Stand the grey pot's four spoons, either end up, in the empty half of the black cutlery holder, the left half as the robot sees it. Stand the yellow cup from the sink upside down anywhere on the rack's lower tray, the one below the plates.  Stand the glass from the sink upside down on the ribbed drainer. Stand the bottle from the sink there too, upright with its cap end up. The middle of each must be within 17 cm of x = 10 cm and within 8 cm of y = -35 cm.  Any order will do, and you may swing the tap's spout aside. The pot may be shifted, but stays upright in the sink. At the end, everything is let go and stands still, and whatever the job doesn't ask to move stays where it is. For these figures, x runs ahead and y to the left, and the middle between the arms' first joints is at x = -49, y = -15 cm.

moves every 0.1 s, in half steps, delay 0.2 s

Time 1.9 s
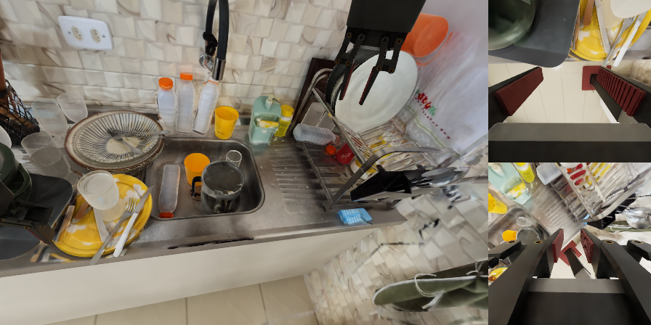C546 R568545352528596505584478451031e583502296 L423613290501600500598499519087e404585246

R420532536517478500500e497490490
R402542533516474502500e500486490
R388554523515474506500e498486489
R381568508514474508500e494492484
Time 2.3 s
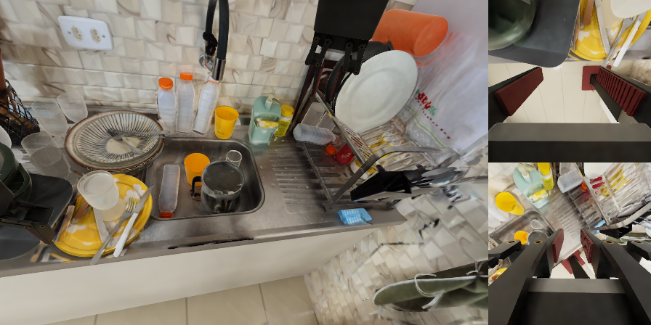C546 R554551360526595519590483460031e582501294 L423613290501600500598499519087e404585246

R377584493512476511500e494490484
R378600474505480513500e500478486
R394612466502486514500e502452477
R410614450498492516500e499462477
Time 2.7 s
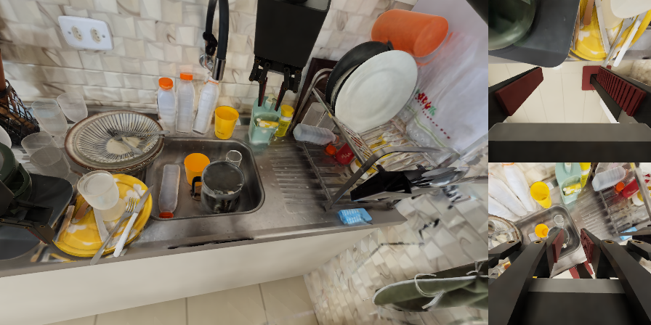C546 R527566360513594532597495475031e581501292 L423613290501600500598499519087e404585246

R412628430493494520500e500480480
R442622437492502519500e498486479
R476616448493512517500e498486482
R491602461493516517500e500484483
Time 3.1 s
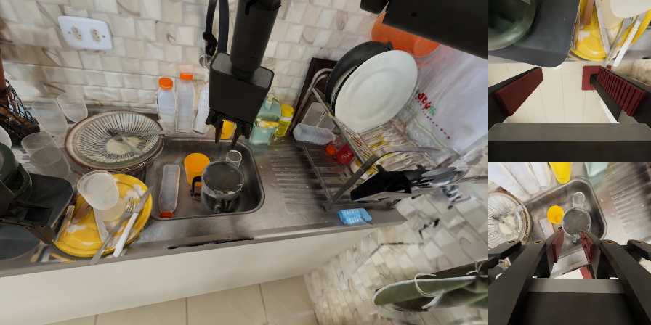C546 R508591349499596529597507479031e581495288 L423613290501600500598499519087e404585246

R504592466492518514500e499490487
R515576479496522512500e498492489
R520564485496520509500e500492490
R520548492496518509500e499494492
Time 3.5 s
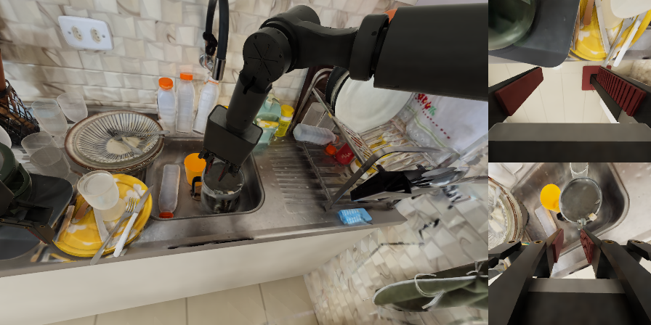C546 R506612342491596526592518465031e581493285 L423613290501600500598499519087e404585246

R518534498498514506500e500494493
R512518501500508503500e501496496
R504506501e500498497
hold
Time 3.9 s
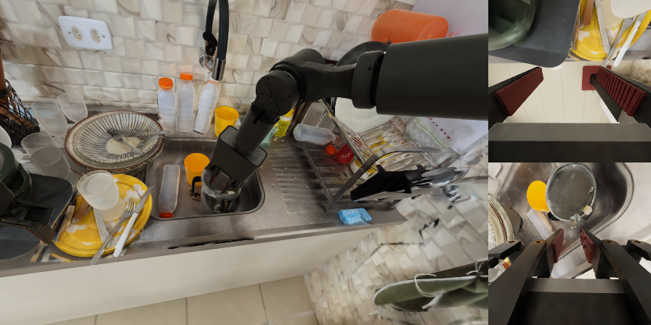C546 R510621340488596525586522454031e581492284 L423613290501600500598499519087e404585246

hold
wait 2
R499520504500494500500
R499540509500488500500
R500542507499492502500
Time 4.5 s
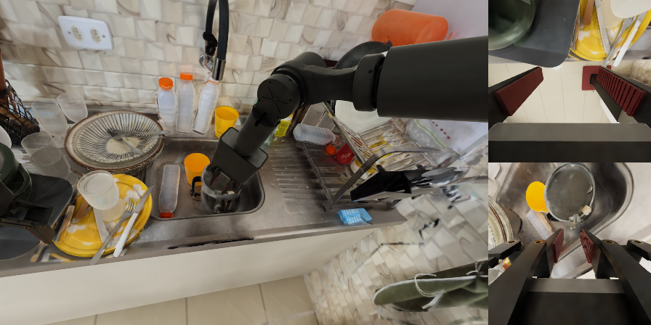C546 R510622341488596525586523454031e581492284 L423613290501600500598499519087e404585246

R501534506
R498528506
R497526505
R497526508
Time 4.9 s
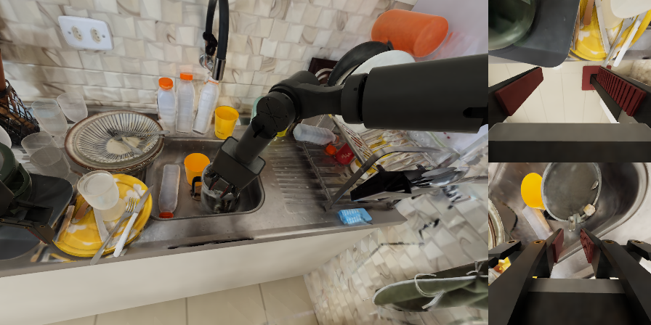C546 R510630342486596524588523458031e581496287 L423613290501600500598499519087e404585246

R498526506e502524521
R498526506e502524521
R495526504
R495524507
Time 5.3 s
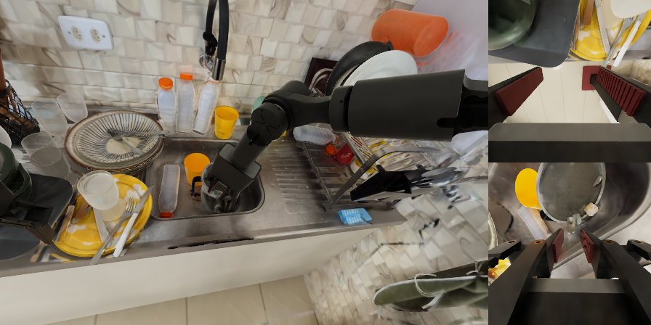C546 R509635343486596524588523458031e580501289 L423613290501600500598499519087e404585246

R498524506
R500516503501498498492
R500506500501498498492
R500500500500500500484
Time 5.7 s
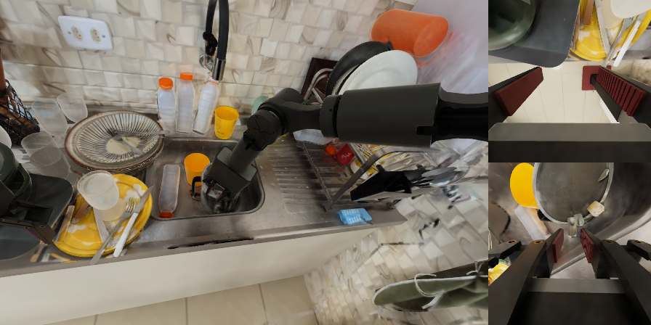C546 R508640345486596524588523458030e580506291 L423613290501600500598499519087e404585246

R500498500500500500486
R500500500500500500488
R500500500500500500490
R500500500500500500494
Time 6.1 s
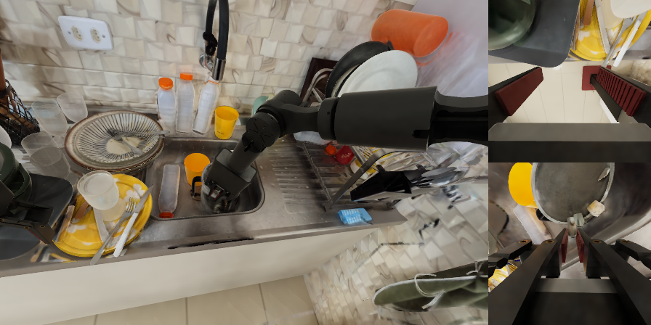C546 R508640345486596524588523459015e580506291 L423613290501600500598499519087e404585246

R500500500500500500494
R498482489500500500494
R495462477
R493448475
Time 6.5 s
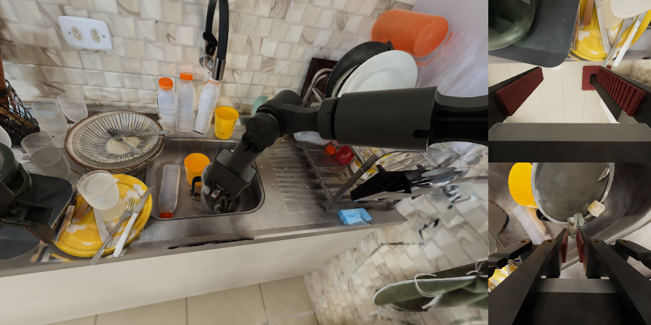C546 R508640344486596524588523459015e580505291 L423613290501600500598499519087e404585246

R493446473497500500490e509456494
R493432478493500503490e518450506
R496418482490500503490
R497398488488500503490
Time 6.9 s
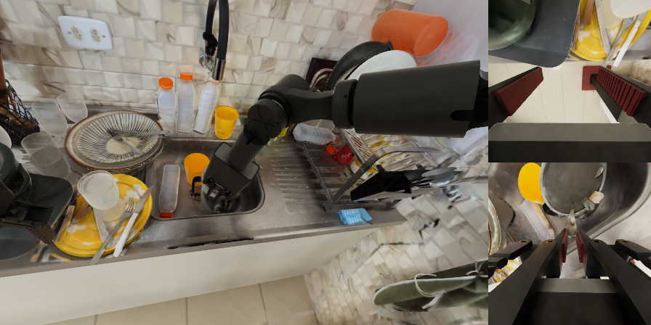C546 R507629339486596523588523459014e581497288 L423613290501600500598499519087e404585246

R495384489485500504490
R494386491485502504490
R493390493485502504490
R496418495488500503490
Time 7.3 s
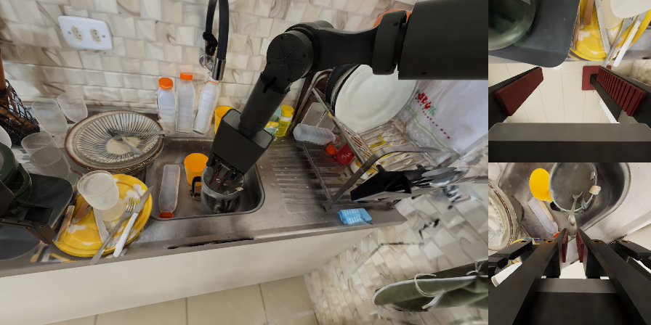C546 R507609335485598513588520457014e587486290 L423613290501600500598499519087e404585246

R498442499493500503490
R498470499
R498492499
hold
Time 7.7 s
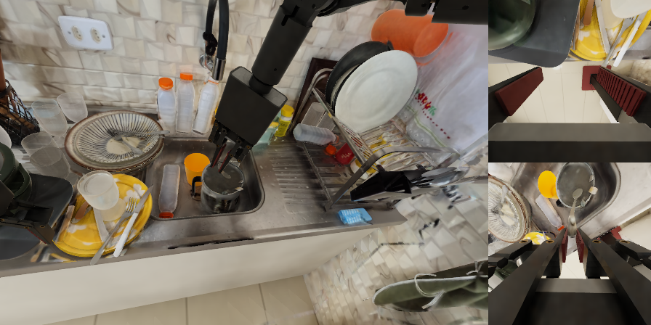C546 R507593335483598507587518455014e591481292 L423613290501600500598499519087e404585246

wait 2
R519486491498490496490
R536474484497480493490
R560454474497470488490
R582442465494460484490
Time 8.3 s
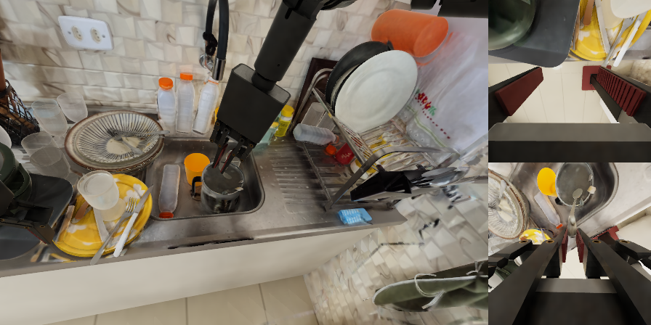C546 R509591333484599505590517460014e592479292 L423613290501600500598499519087e404585246

R592432460494454481490
R600426456495450479490
R600424456494448481490
R600424456494448481490
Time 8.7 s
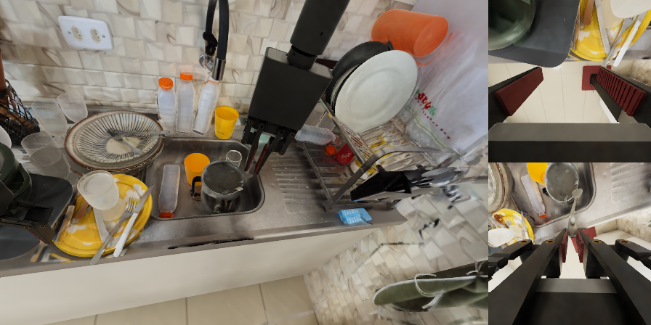C546 R526579325497600498600503492014e599469290 L423613290501600500598499519087e404585246

R602424457495450479490
R602426457497450480490
R602426457497448480490
R602426457495448479490
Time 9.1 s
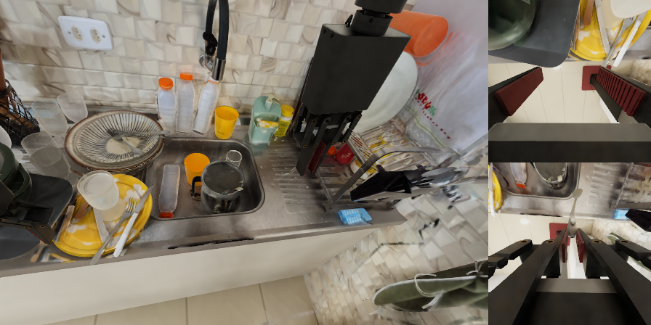C546 R548564316513599496594489532014e607459285 L423613290501600500598499519087e404585246

R605430467495450479490
R608436476497452480490
R610442490496452482490
R614448503496454482490
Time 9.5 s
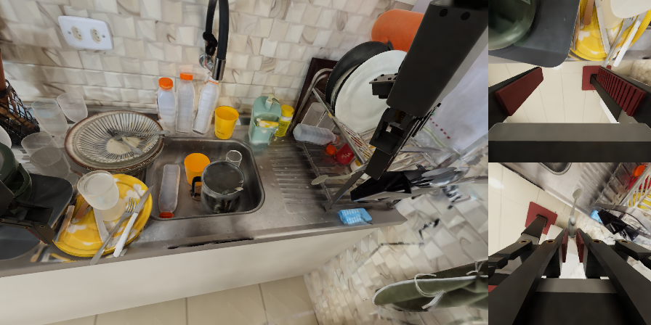C546 R571549308529596501571478567014e617449278 L423613290501600500598499519087e404585246

R619456516497456483490
R619460526497456483490
R620464534497458483490
R623468538497458483490
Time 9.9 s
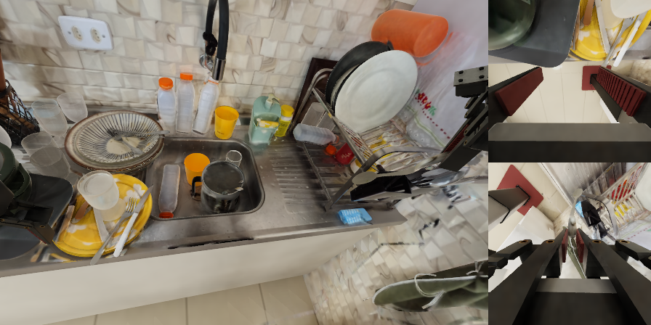C546 R595539309540591510539473588014e633442274 L423613290501600500598499519087e404585246

R603480532498466486490
R582490527497474490490
R544512514499486494490
R514532505
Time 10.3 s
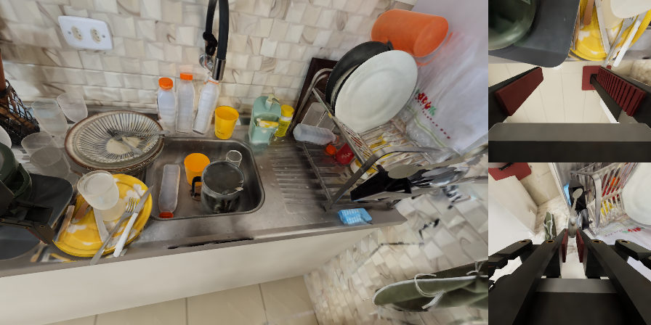C546 R618534316546586520508473596014e649439273 L423613290501600500598499519087e404585246

R503522500
R500506500
hold
hold
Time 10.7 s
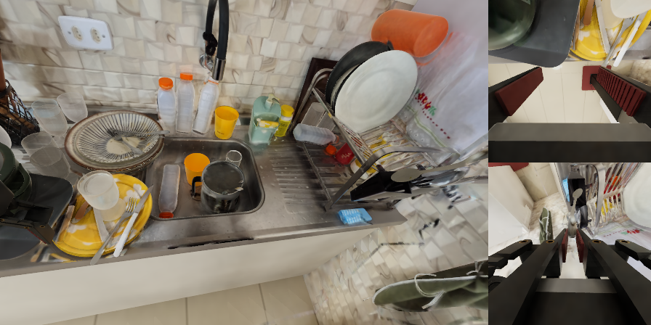C546 R622537317546586522504473596014e653439274 L423613290501600500598499519087e404585246

R502524504
R501548508
R503564510
R503572512
R503574512
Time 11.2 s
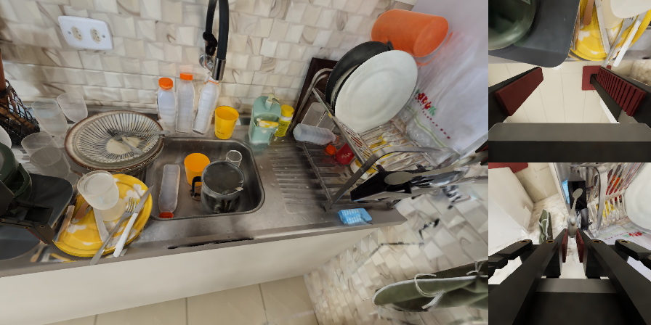C546 R621544318546586523505472596014e652439276 L423613290501600500598499519087e404585246

R503572512
R503556510
R503544507
R501536506
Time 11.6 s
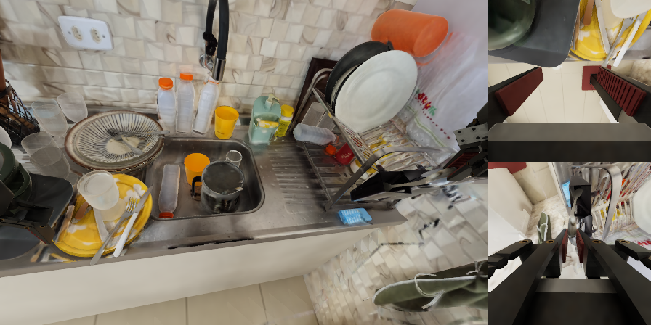C546 R622559321546586522505472596014e647441280 L423613290501600500598499519087e404585246

R499534504
R500520503
R502506501
hold
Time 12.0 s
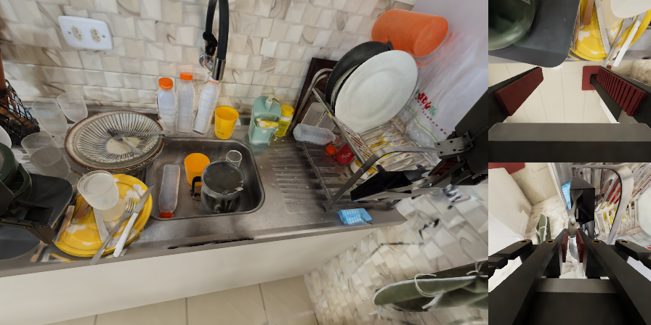C546 R622566323546586523505472596014e643442283 L423613290501600500598499519087e404585246

hold
R501500498500500500519
R500500500500500500519
R500500500500500500516
R500500500500500500505
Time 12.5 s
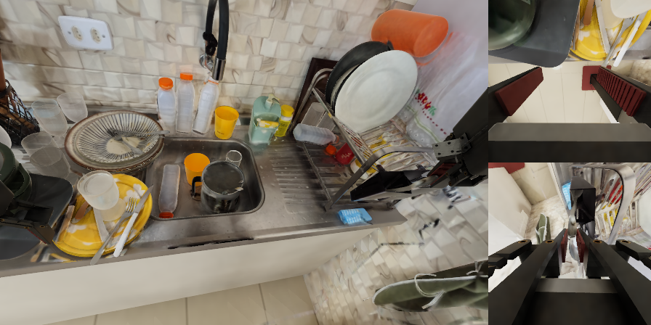C546 R622566323546586523505472596021e643443283 L423613290501600500598499519087e404585246

hold
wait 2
R492478497
R484454491
R470446493500504503500
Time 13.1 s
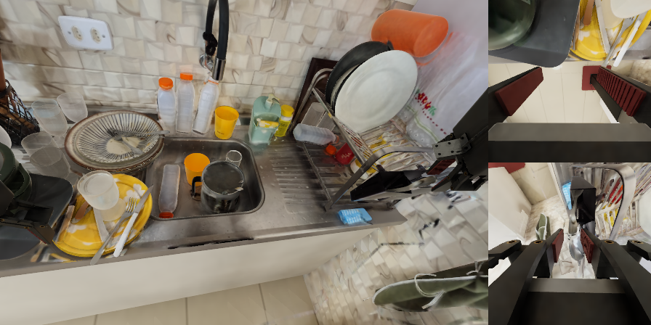C546 R622566322547586522504472596031e643443283 L423613290501600500598499519087e404585246

R458446497501506506500
R429480513505522513500
R404514527508536520500
R389536539507542525500
